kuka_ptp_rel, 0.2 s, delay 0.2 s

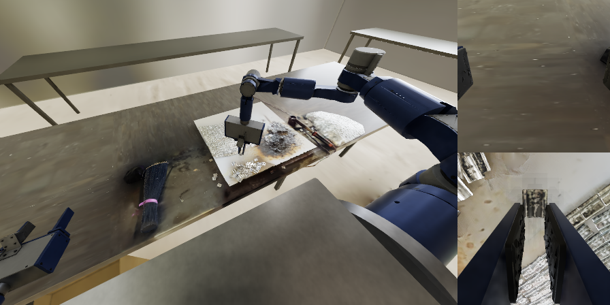R joints -4 63 1 -75 87 88 -86, 499 -279 67, 0 -1 -100, 72 69 0, 12. L joints -71 -12 166 -153 76 83 -104, 450 398 135, 93 0 -36, -1 -100 -1, 86. Torso joints 557. Base. Head -25 50. Camera 114 -28 594, 58 -28 -76, -42 -91 0

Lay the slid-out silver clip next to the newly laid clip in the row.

R: PTP_REL {A1 0.00, A2 -0.80, A3 0.06, A4 0.00, A5 0.03, A6 0.03, A7 6.76}
R: GRIP(6.4)
